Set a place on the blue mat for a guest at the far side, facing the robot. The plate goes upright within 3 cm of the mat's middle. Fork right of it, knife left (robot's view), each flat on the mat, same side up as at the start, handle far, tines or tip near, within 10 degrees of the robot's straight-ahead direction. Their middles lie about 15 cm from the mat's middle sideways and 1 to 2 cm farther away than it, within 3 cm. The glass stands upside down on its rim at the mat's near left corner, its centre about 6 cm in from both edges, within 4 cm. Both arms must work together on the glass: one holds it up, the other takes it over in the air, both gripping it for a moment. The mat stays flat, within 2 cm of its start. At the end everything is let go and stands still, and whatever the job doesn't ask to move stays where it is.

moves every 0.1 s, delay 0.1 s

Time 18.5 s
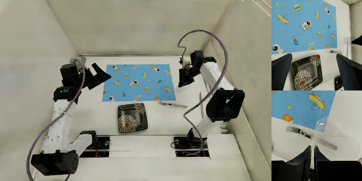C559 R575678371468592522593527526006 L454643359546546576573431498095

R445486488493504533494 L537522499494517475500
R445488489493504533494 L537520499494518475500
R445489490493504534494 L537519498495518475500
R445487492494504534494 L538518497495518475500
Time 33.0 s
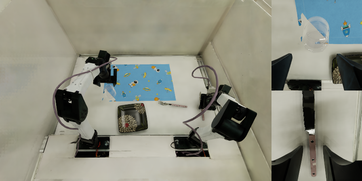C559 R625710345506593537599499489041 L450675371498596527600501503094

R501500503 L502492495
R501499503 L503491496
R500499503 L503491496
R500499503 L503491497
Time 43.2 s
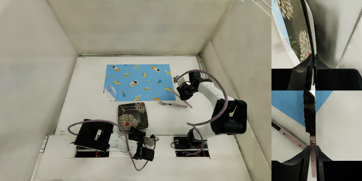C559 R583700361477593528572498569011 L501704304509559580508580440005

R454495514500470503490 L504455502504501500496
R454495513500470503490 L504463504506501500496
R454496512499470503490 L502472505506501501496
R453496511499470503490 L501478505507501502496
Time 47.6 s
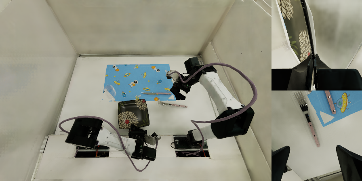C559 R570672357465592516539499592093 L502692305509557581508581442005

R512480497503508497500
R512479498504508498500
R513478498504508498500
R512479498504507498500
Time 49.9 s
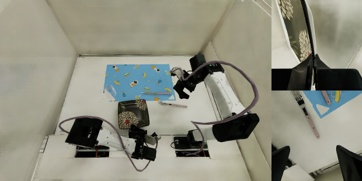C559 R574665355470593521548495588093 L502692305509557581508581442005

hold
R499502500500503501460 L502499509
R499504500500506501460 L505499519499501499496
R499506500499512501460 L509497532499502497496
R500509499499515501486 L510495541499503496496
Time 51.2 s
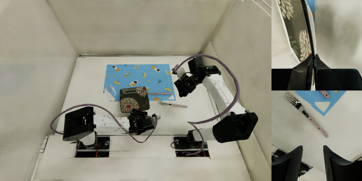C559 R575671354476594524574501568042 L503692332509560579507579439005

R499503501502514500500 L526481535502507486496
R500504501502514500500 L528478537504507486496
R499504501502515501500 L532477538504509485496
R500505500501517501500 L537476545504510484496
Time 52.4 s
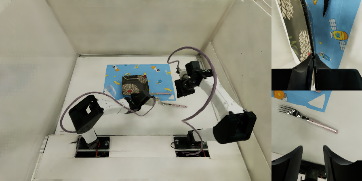C559 R576677352486595527595505532042 L503693362511565576503576435005

R500504500502513500500 L544460547511510480496
R500501501503509500500 L540458536512509480496
R501502502503513500500 L541458538513509480496
R501506501502518500500 L543459547513510480496
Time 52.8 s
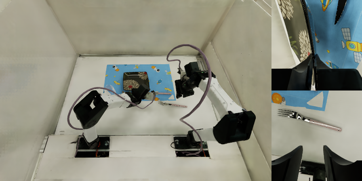C559 R575679352488596527598506520042 L504693372512566574502575434005

R501505500502516499500 L543459546513510479496
R501503501502512499500 L539456539513509479496
R501503502502514499500 L537457532514508480496
R501507501502519500500 L540459532514509480496
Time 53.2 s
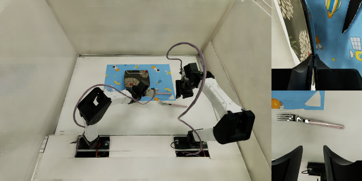C559 R575680351492596527600506507042 L504695378514567573501574433005

R501511500501525500500 L541467529513509480496
R501513499500528500500 L540474525512509480496
R501512501500529500500 L536479520511508481496
R502511502500530500500 L534482518511508481496
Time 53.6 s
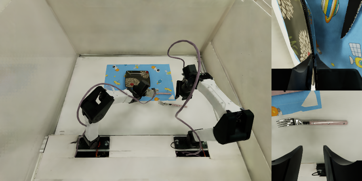C559 R575683350497597526599507486042 L506699380515568572499573431005

R502513502499530500500 L533483517511508482496
R502515501498530499500 L530488514509508483496
R502517500498530499500 L528490511508508484496
R503518499497530499500 L526492509507508485496
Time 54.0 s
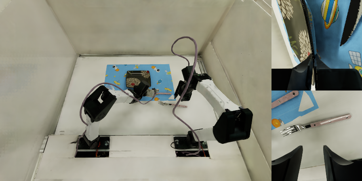C559 R575686349502597524591508460042 L507701381517566573501574433005

R503517499498531499500 L525491508506508486526
R503517500498531499500 L525491507505507486526
R504517499498531499500 L524490505504507487523
R504517499497530499500 L522492503503507488500
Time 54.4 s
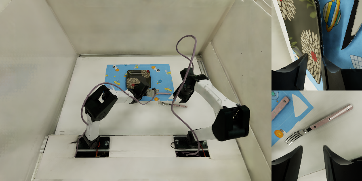C559 R574690348507598519577507436042 L508701382518564575502576435030

R504517499497530498500 L521490496503507488500
R504518498497530498500 L522488490502507488500
R505518497496531498500 L518484483502506489500
R505518496496530498500 L516478478502505490500
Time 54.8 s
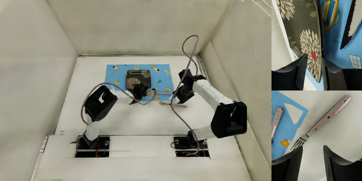C559 R573694348510599513556506418042 L508702382518564575501576435031

R505517497496530498500 L513468475501504492500
R506518495496530498500 L509464474499504494500
R506518495496531498500 L505463478498502495500
R506518494496531498500 L501466481497502496500
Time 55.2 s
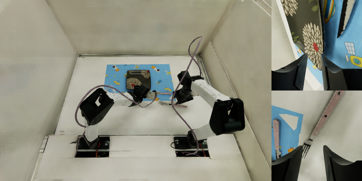C559 R572698347511599507532503405042 L507695376515563576499577437031

R505517495496530498500 L510480486493504493512
R505516495496529498500 L522490490490506490512
R505514495496525499500 L537496493485508484509
R505513494496521499500 L547501494481510479500
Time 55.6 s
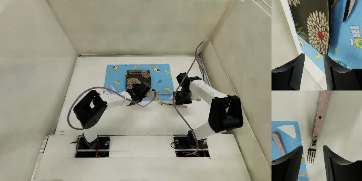C559 R571701347512599501506500400042 L504689374510565575497576435042

R505511493496515499500 L554508493477512477500
R505511493497510499500 L556517491473513477500
R505510492497505498500 L555521488470513477500
R505510492497503498500 L556520487469513476500
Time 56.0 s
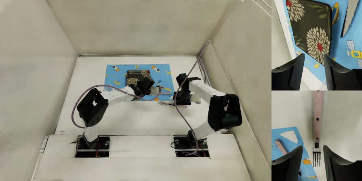C559 R571703348511599498492499400042 L514687375522573565503566425042

R504509492497502498500 L557517486469513475500
R504510492497502498500 L558516484469514475500
R504509492497501498500 L558515483469514475500
R504509492497501498500 L557514481468514475500
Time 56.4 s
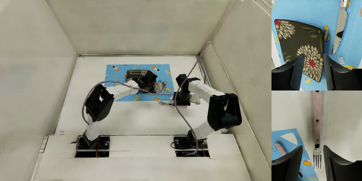C559 R571704348511599498491499400042 L524691377535580548507549413042

R504509492497501498500 L557514481468514474500
R504509491497501498500 L556512480468513474500
R504508491497501498500 L553513479469513475500
R504508491497500498500 L551512478469513475500
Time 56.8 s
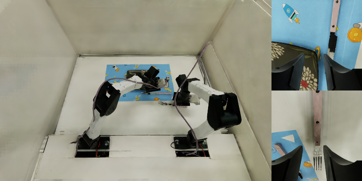C559 R571706348511599498491499400042 L534696379548583529507529405042

R504507491497500498500 L541506477475512479500
R504507491497500498500 L534504478478511480500
R505507491497500498500 L529502478480510481500
R504507491497500498500 L527502482483509482500
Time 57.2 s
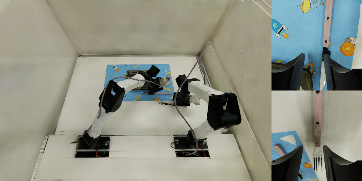C559 R571706348511599498490500400042 L541701378557581513505513401042

R504506492497500498500 L525504484486508484500
R504503495 L522504484489508485500
R503501498 L522501485491507485500
R503500498 L521501486491507486500
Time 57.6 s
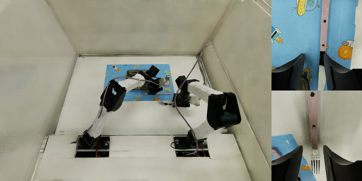C559 R571708346512599497490498400042 L542704377560580508505507400042

R503503498 L520504485491507487500
R502506498 L518508484491507488500
R502508499 L517510484491507488500
R501507501 L517510484491507488500
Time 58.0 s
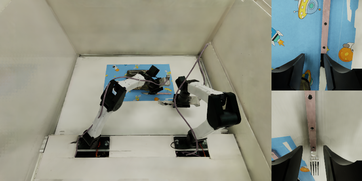C559 R572709345513599495490497401042 L543704378561579508504507400042

R500504503 L516510483490507489500
R500501504 L514510483490506490500
R500500504 L514510482490506490500
R500500503 L514510482490506490500
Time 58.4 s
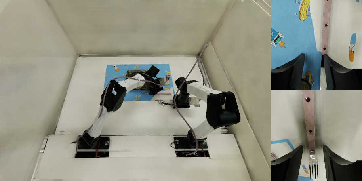C559 R572710345513599495490496401042 L543704378562578509504508400042

R500500503 L513510482490506490500
R500500503 L512510482490507491500
L510510482491506493500
L507509483492506496500
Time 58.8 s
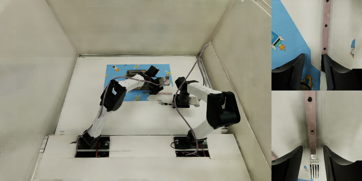C559 R572710346513599496490497400042 L545704378567574507504506400042

L504508484493505498500
L502508485494505500500
L500508486495503501500
L498508488495503502500
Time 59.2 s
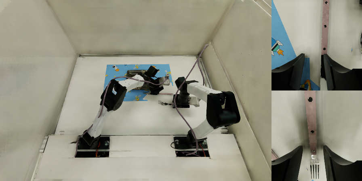C559 R572710346513599496490497400042 L547704378571570504502503400042

L497508489496502503500
L497508489496502503500
L496507491497501503500
L497507491497501503500
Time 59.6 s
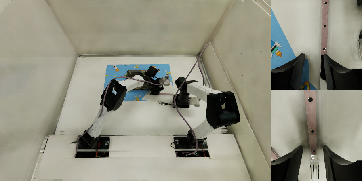C559 R572710346513599496490497400042 L547704377572570502501502400042

L496507492497501503500
L496507492497501504500
L496507492497501504500
L496507492497501503500
L496507493497501503500
L496507492497501503500
L496507493497500504500
L496507493498500504500
L496507493498500504500
L496507493498500504500
L496507493498500504500
L496507493498500504500
L496507493498500504500
L496507493498500504500
L496507493498500504500
L496499493498501504500
L497492493498501504500
L503480489498502504500
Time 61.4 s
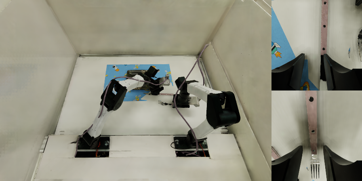C559 R572710346513599496490497400042 L547704377572569501500502400042

L509469487498502503500
L513476490
L515479497503501499500
L513481504505500497500
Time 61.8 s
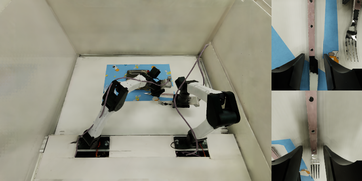C559 R572710346513599496490497400042 L548705370567574494497495400042

L510486509505499497500
L509489509505499496500
L508491510505499496500
L508494509505499496500
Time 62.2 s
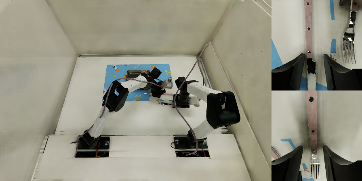C559 R572710346513599496490497400042 L549705370567574493496495400042

L508494509505499497500
L507497508505498497500
L506500508504498498500
L505503508504498498500
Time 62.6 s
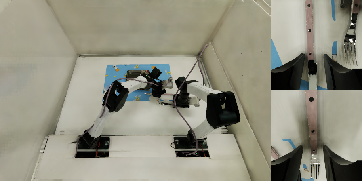C559 R572710346513599496490497400042 L550705370568573494496496400042

L503503506503498499500
L502503506503498499500
L501503505
L500503504
